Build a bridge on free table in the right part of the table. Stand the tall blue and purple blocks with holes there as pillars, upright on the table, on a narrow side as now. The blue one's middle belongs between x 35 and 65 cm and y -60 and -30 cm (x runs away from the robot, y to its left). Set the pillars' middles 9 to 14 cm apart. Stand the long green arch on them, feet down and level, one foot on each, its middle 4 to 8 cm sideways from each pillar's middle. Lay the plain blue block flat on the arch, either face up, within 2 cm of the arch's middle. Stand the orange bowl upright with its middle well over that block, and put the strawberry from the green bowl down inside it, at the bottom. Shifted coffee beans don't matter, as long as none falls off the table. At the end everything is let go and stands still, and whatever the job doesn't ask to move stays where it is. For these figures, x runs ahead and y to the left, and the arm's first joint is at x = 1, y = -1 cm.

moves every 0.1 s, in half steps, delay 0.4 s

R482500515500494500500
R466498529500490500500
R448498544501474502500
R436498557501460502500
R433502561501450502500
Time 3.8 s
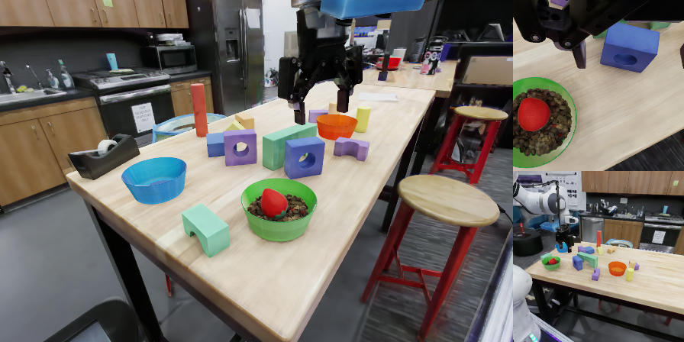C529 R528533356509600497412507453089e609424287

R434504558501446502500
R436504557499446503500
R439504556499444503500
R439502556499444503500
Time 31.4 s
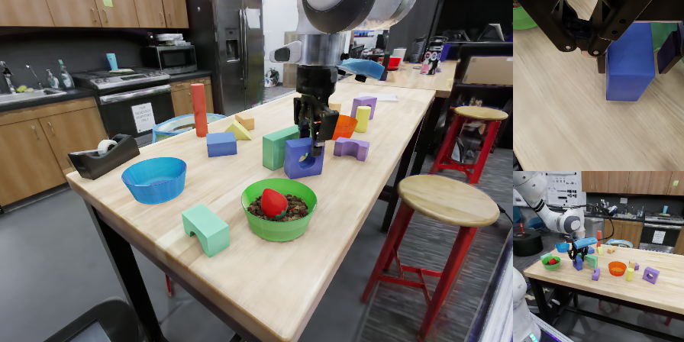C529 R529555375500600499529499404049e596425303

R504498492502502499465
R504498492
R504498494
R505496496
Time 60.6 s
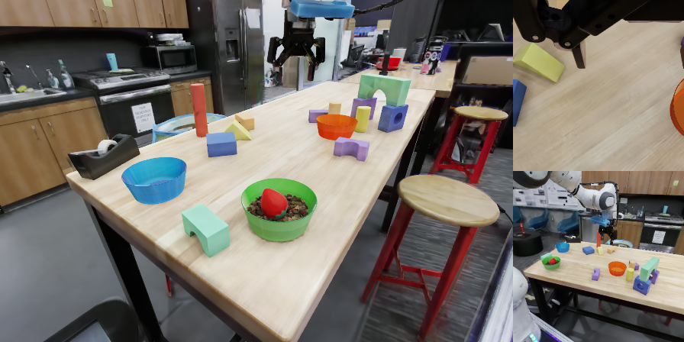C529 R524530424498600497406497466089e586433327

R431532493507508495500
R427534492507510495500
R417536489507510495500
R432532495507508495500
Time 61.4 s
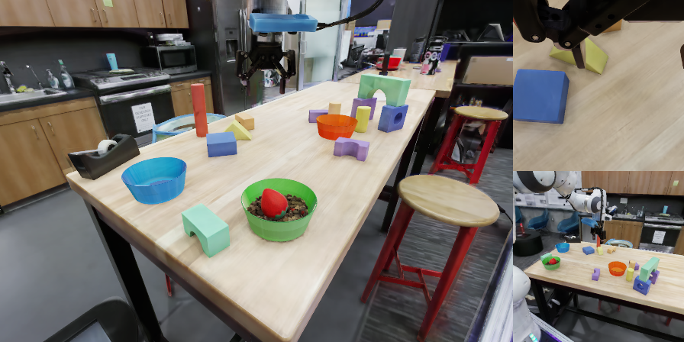C529 R504536415498600497404497472089e579436328

R428542494507506495500
R430542495507506495500
R431544497508506497500
R435542498508506497500
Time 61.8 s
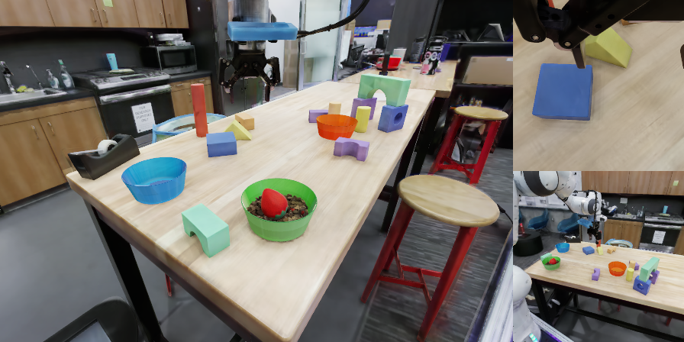C529 R494540411498600497403498474089e575438330

R450534503508504497500
R462532505508504497500
R469532507508504497500
R471532508508504497500
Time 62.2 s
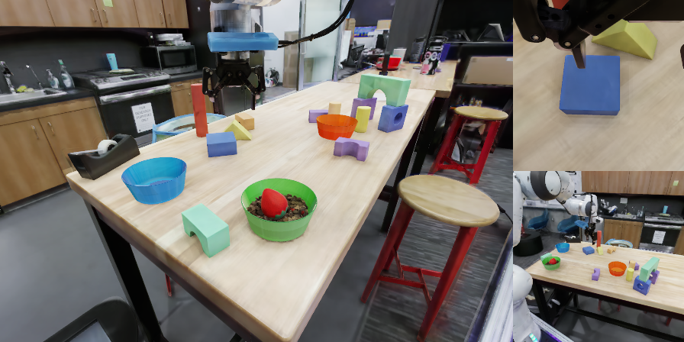C529 R485544407499600497403498476089e570442331

R473532508507504495500
R475530507507504495500
R475528507508502497500
R475528507508502497500
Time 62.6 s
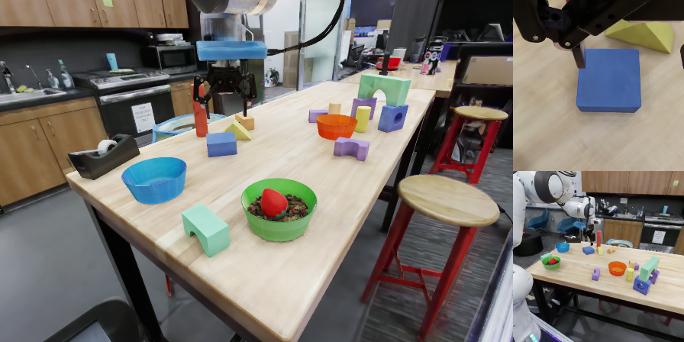C529 R480547406498600497403498476089e567444332

R477528508508502497500
R480522509508502497500
R484518510508502497500
R487514511508504497500
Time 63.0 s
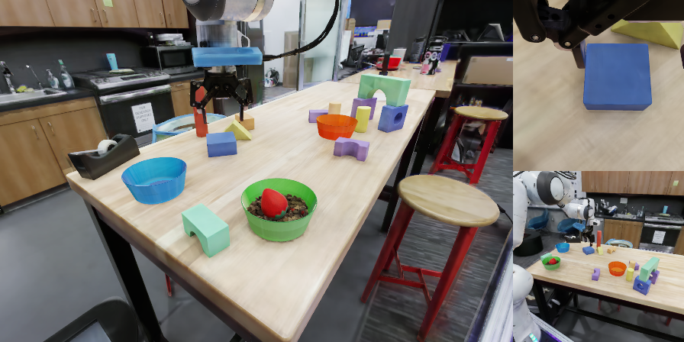C529 R478550405499600497403498477089e565446333

R489514510508504497500
R489512510508502497500
R489514510508502497500
R490512508506502498500
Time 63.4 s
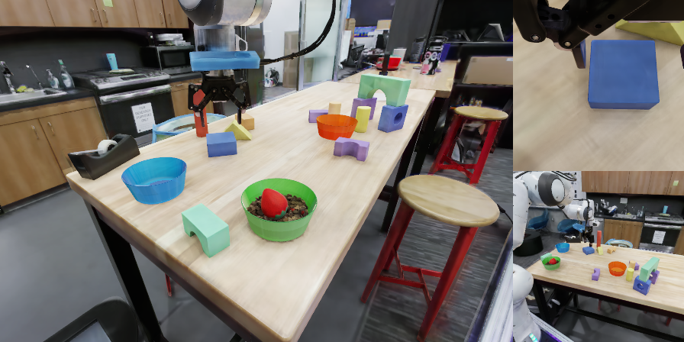C529 R477552405499600497403498477089e564447334

R493510505
R498504505
R502500506
R504498505
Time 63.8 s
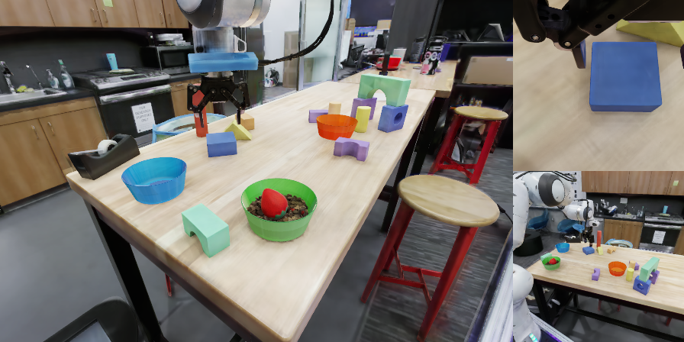C529 R476552405499600499403499477089e564447334

R503496501
hold
hold
hold
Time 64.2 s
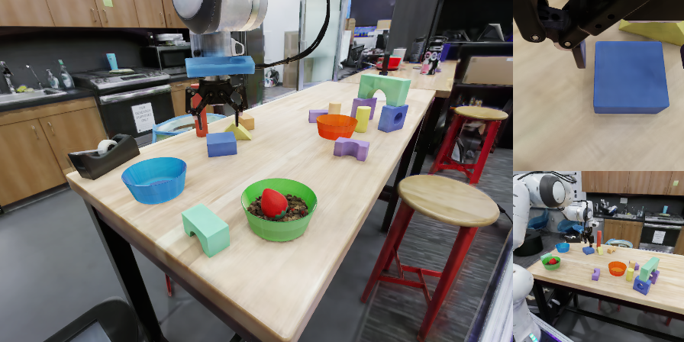C529 R475554406500600500402500478089e563448334

hold
hold
hold
hold
hold
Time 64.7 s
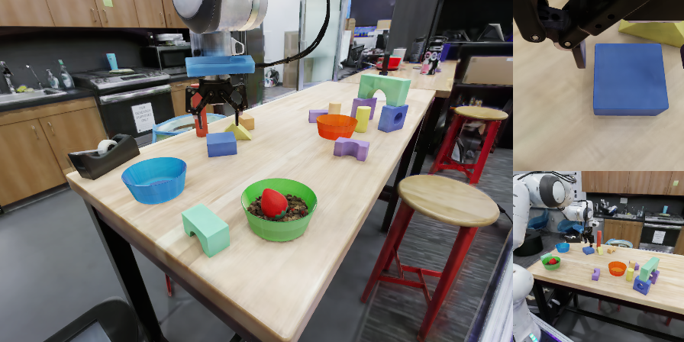C529 R475553406500600500402500478089e563448334

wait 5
R500516500
R499532503500502500500
R498552505
R496566506500504500500
R492572507
R492568507
R491548505501502502460
R491530505501502502460
R491514505503502503460
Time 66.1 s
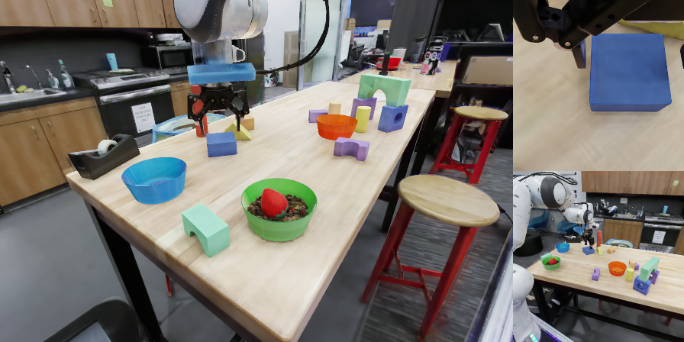C529 R476559406501600499402501478089e562450335

R489508506503502503460
R491508505503502503460
R493508505503502501460
R495508504501502502460
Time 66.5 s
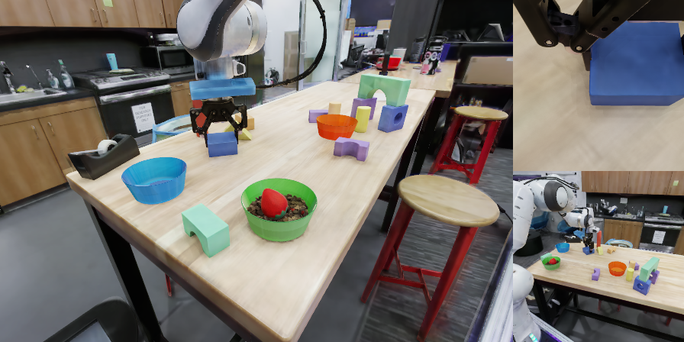C529 R476565406501600499402501479075e560452337

R497508503
R497506503
R498506501
R498506501
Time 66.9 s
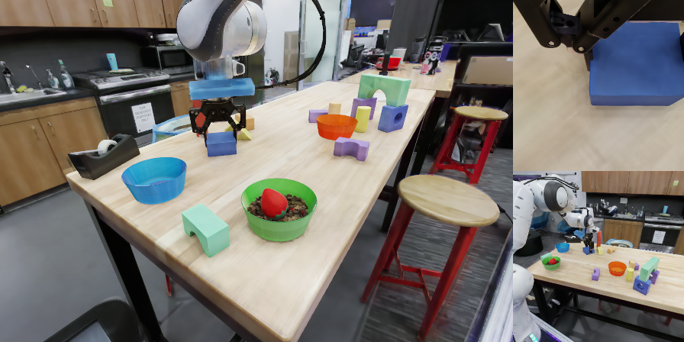C529 R475565407500600500402500479073e560452337

R501482497
R505460496
R508426497
R509392497
R541370507
R573364514
R594382519
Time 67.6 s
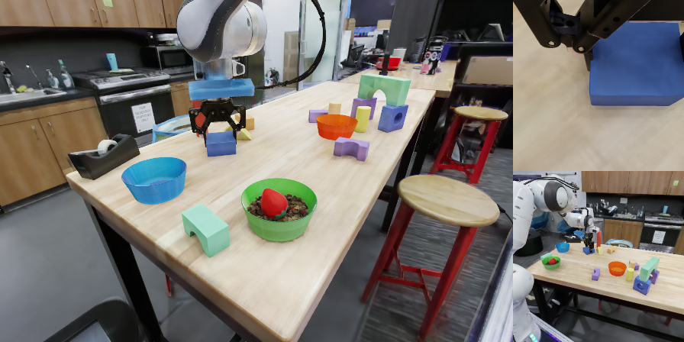C529 R475564407500600500402500479073e560452336

R606406517495494498490
R607426513495492498490
R584448497493492498490
R583452494493490498490
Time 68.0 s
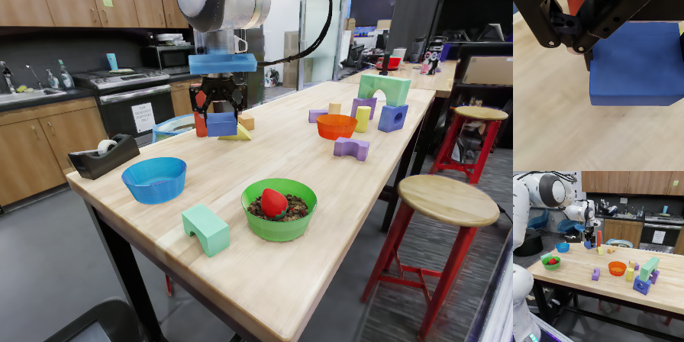C529 R478550411499600502402499481073e564447334

R585452495493490498490
R594448500491490499490
R580452497492490501490
R582450498492490501490
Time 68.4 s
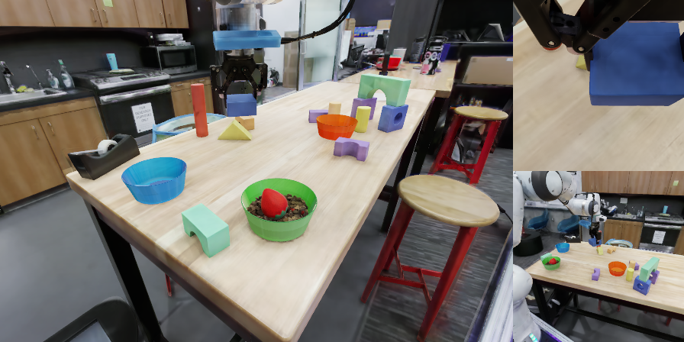C529 R490541417500600503402500480073e571442332

R584452497492490501490
R593450498492490501490
R576456492492490503490
R578456493492490503490
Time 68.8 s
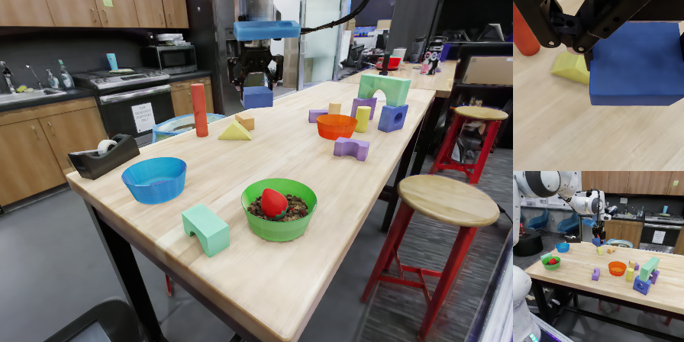C529 R501537421501600503403501477073e575439331

R581456494492490503490
R591456499492488501490
R576460494492490503490
R577460496491490503490
